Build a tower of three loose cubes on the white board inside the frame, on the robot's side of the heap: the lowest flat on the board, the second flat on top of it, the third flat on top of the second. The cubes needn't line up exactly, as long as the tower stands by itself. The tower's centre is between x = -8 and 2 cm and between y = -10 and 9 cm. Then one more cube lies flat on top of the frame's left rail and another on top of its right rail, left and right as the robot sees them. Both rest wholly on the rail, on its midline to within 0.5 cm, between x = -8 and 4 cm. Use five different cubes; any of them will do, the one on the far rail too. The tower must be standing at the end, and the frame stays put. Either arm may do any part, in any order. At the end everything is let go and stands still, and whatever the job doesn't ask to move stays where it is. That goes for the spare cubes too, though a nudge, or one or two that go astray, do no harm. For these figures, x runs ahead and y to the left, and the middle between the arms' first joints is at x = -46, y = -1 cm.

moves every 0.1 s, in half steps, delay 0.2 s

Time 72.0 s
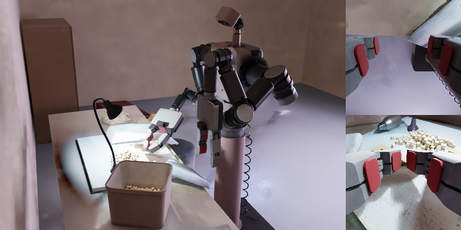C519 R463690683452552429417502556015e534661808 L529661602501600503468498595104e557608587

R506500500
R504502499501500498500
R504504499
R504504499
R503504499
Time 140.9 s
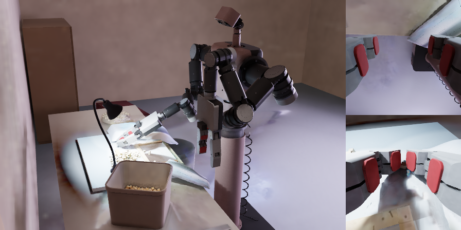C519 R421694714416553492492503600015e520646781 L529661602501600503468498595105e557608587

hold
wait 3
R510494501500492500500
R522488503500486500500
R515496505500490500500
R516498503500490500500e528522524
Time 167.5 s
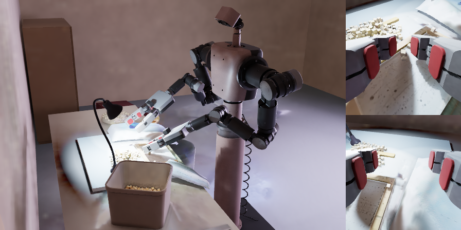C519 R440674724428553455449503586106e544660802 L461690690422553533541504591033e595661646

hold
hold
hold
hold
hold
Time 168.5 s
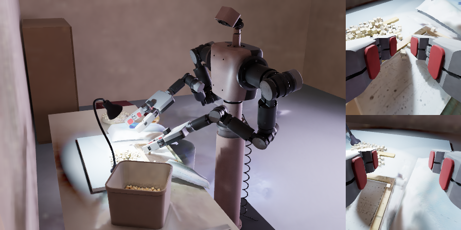C519 R440674724428553455449503586106e544660802 L461690690422553533541504591030e595661646

hold
hold
L500500500500500500507
hold
hold
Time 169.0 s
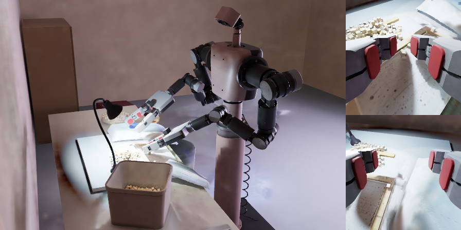C519 R440674724428553455449503586106e544660802 L461690690422553533541504591031e595661646

hold
hold
hold
hold
hold
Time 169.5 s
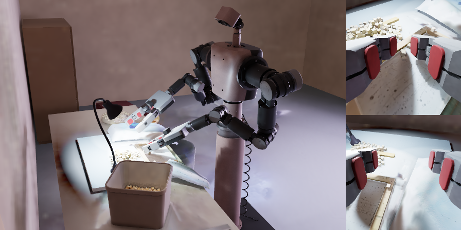C519 R440674724428553455449503586106e544660802 L461690690422553533541504591033e595661646

L501500498500500500506
L500500500
hold
L500502500500500500507
hold
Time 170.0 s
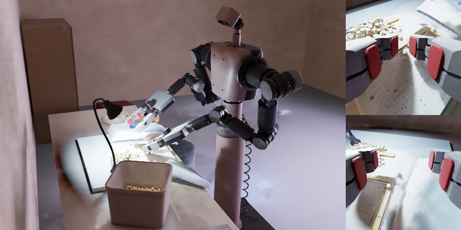C519 R440674724428553455449503586106e544660802 L461690690422553533541504591031e595661646

hold
L500500500500500500507
hold
hold
L500500500500500500506
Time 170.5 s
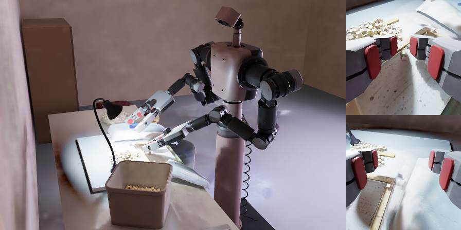C519 R440674724428553455449503586106e544660802 L461690690422553533541504591030e595661646

hold
hold
hold
hold
hold
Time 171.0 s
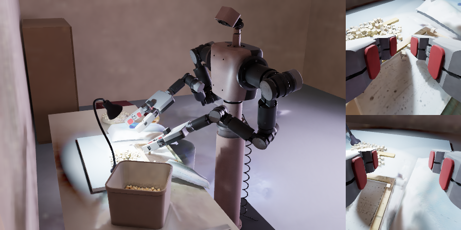C519 R440674724428553455449503586106e544660802 L461690690422553533541504591030e595661646

L500488500
L500478500
L498470499500500500506
L498464499
L493450478502486501500
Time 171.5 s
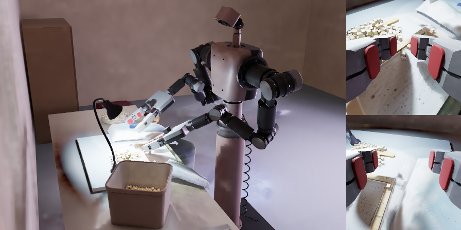C519 R440674724428553455449503586106e544660802 L461688690422554533541504591033e594661647

L487442458502474501507
L485440446500470500500
L482440437500470500500
L489462464501484503505e477494500
L496488492e489502483
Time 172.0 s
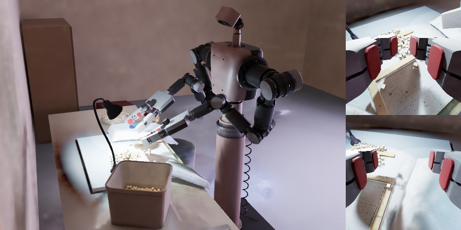C519 R440674724428553455449503586106e544660802 L458675680418554518523504597032e590658654

hold
hold
hold
L497508490501496498500e498500499
L488530466501486498500e504504493
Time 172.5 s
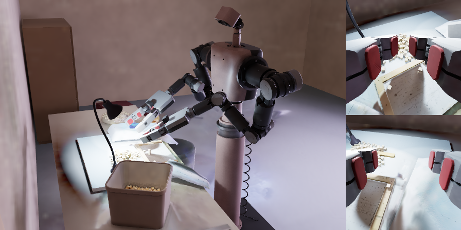C519 R440674724428553455449503586106e544660802 L458671677416553514519503598030e588658654

L483556445499478497500e516508484
L484574435498474499506e522512478
L487576439497476501500e525512477
L495570454498484499500e520510479
L497546472498492499507e511506487
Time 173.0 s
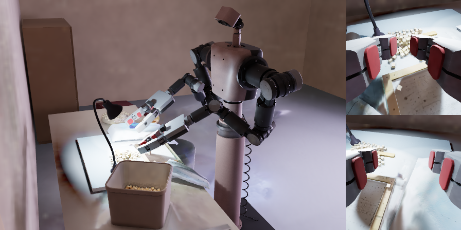C519 R440674724428553455449503586106e544660802 L454682666415553501502502600030e590659652

L500520487e506502494
L501504498
L500500500500500500506
hold
hold
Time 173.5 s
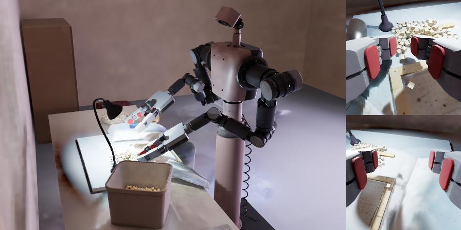C519 R440674724428553455449503586106e544660802 L453690661415553495497504600032e593660649

hold
hold
hold
hold
hold
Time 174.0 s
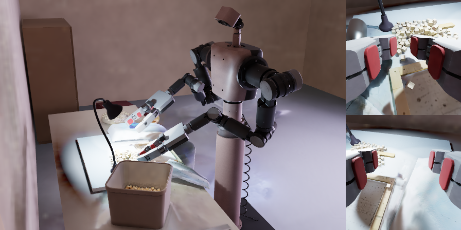C519 R440674724428553455449503586106e544660802 L453690661415553495497504600033e593660649

hold
L504510499e510502501
L515530499e527504501
L520534498500500500506e530504500
L511520498e515502499
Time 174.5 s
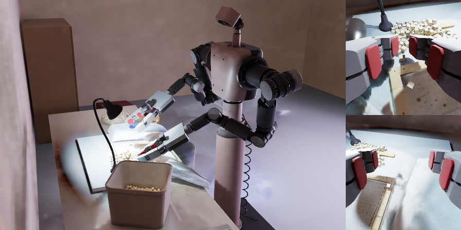C519 R440674724428553455449503586106e544660802 L454692661415552495497503600030e594660649

L503506499
hold
hold
hold
hold
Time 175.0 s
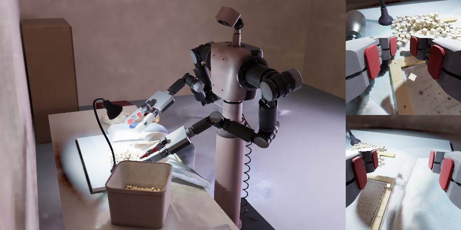C519 R440674724428553455449503586106e544660802 L455694661415552495496503600032e598661649

hold
L500500500500500500483
L500500500500500500483
hold
hold
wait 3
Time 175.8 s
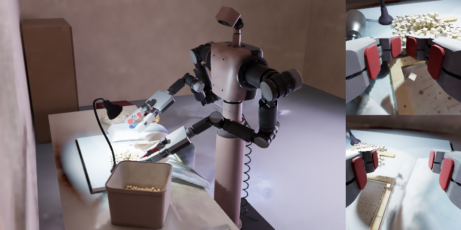C519 R440674724428553455449503586106e544660802 L455695661415552495496503600014e598661649

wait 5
L500490500
L500480500
L500486500
L500496500
hold
hold
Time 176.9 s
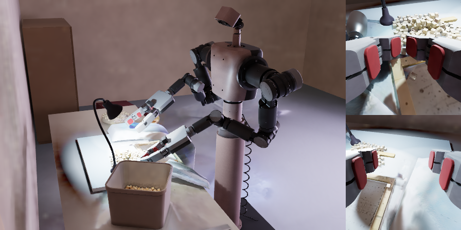C519 R440674724428553455449503586106e544660802 L456694660415553495496504600014e597661649

L511488498
L523476495
L522484497
L515496499500498500500
L511500498500496500500
L510500497
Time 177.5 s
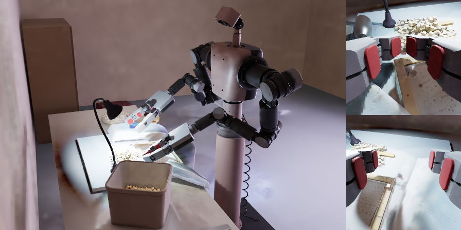C519 R440674724428553455449503586106e544660802 L459690659415552495496503600014e599661650

L509500499
L509500499501498498500
L507500498
L506498500
L506500500
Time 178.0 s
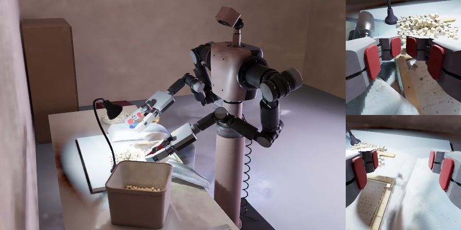C519 R440674724428553455449503586106e544660802 L462690659416553493494504600014e601661651

L504500499500498500500
L505500498e511498512
L505500498
L506502500
L504500499500498500500
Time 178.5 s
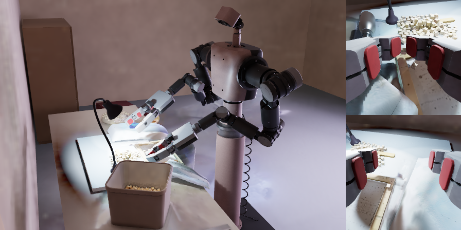C519 R440674724428553455449503586106e544660802 L463690659416553492493504600014e603661652

L504500499
L504500499
L504500499
L504500499
L504500499500498500500
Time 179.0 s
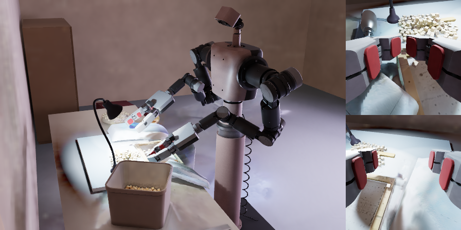C519 R440674724428553455449503586106e544660802 L464690659416553492492504600014e604660653

L504500499
L504500499
hold
hold
hold
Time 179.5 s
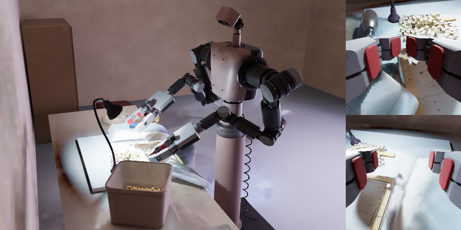C519 R440674724428553455449503586106e544660802 L466690658416553491491504600014e605660653

hold
L502508501e510500501
L509520499e523498506
L511522498e527498507
L507514498e516498503
L503504499
hold
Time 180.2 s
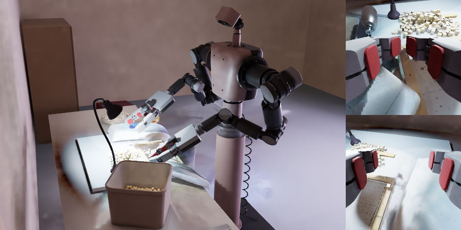C519 R440674724428553455449503586106e544660802 L467693658416553491492504600014e608660654

hold
hold
L500500500500500500520
L500500500500500500520
L500500500500500500507
hold
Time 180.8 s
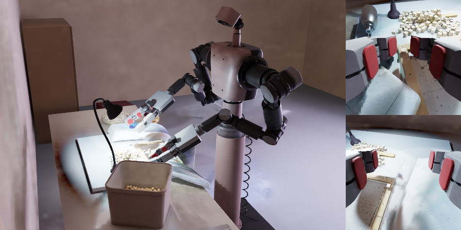C519 R440674724428553455449503586106e544660802 L467693658416553491492504600031e608660654

hold
hold
hold
hold
hold
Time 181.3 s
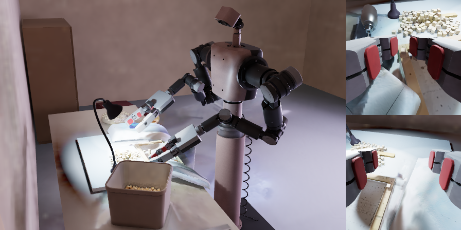C519 R440674724428553455449503586106e544660802 L467693658416553491492504600031e609660654

hold
hold
hold
hold
L500500500500500500506
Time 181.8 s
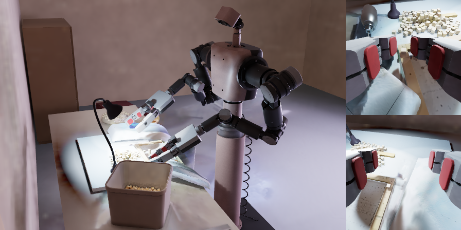C519 R440674724428553455449503586106e544660802 L467693658416553491492504600030e609660654

hold
hold
L500500500500500500506
hold
hold
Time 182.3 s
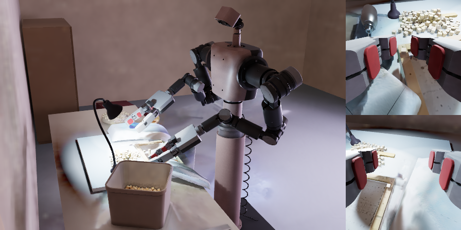C519 R440674724428553455449503586106e544660802 L467693658416553491492504600031e609660654

hold
hold
L500500500500500500505
hold
hold
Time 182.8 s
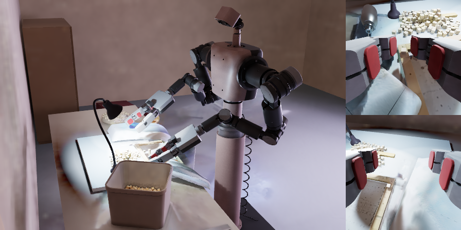C519 R440674724428553455449503586106e544660802 L467693658416553491492504600033e609660654

L500500500500500500507
hold
hold
L500500500500500500505
hold
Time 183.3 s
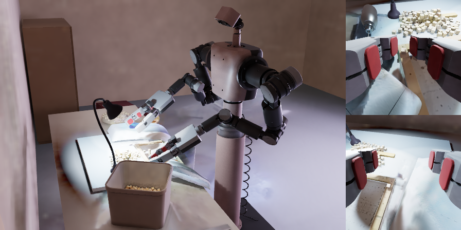C519 R440674724428553455449503586106e544660802 L467693658416553491492504600032e609660654

hold
L500500500500500500505
hold
hold
hold
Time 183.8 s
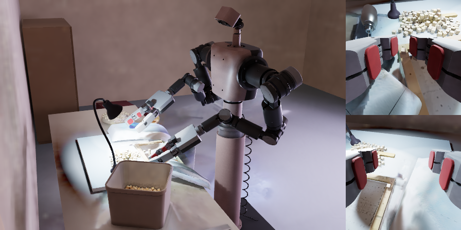C519 R440674724428553455449503586106e544660802 L467693658416553491492504600031e609660654

hold
L500500500500500500505
hold
hold
L499500502499500502507
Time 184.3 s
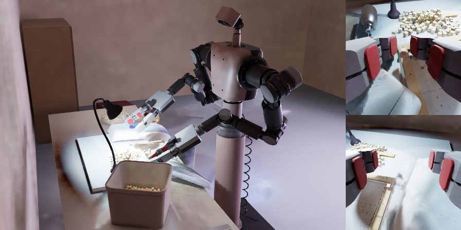C519 R440674724428553455449503586106e544660802 L467693658416553491492504600030e609660654

hold
hold
L500500500500500500506
L500490500
L500482500
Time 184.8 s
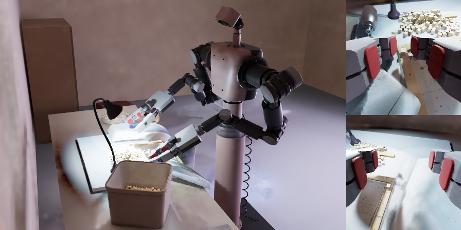C519 R440674724428553455449503586106e544660802 L467693658415553491491503600032e609660655

L499470497
L499462497
L504448482502500501540
L511440468502500501537
L513436456502498501540
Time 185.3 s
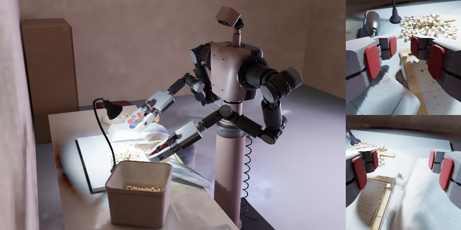C519 R440674724428553455449503586106e544660802 L468687657416553491492504600045e607660656

L515436450502500501537
L508460471501500503520e481504487
L500486494e496504488
hold
hold
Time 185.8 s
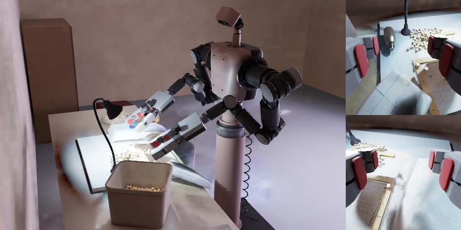C519 R440674724428553455449503586106e544660802 L471673648416553491491503600106e601660655

hold
hold
hold
hold
hold
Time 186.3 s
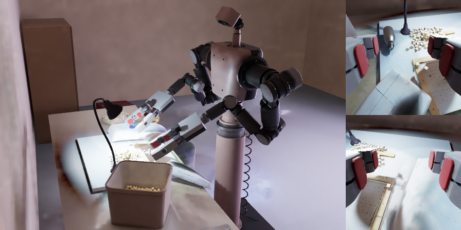C519 R440674724428553455449503586106e544660802 L471674648416553491491503600106e602660655

hold
hold
hold
hold
hold
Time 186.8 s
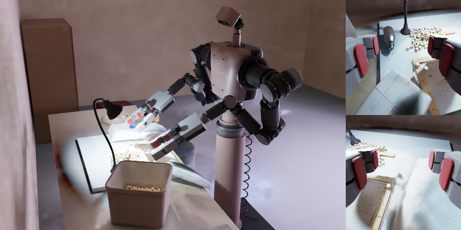C519 R440674724428553455449503586106e544660802 L471674648416553491491503600106e602660655

hold
hold
hold
hold
hold
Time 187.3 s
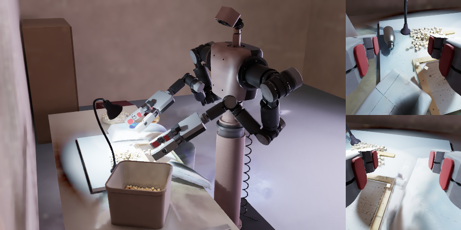C519 R440674724428553455449503586106e544660802 L471674648416553491491503600106e602660655

done
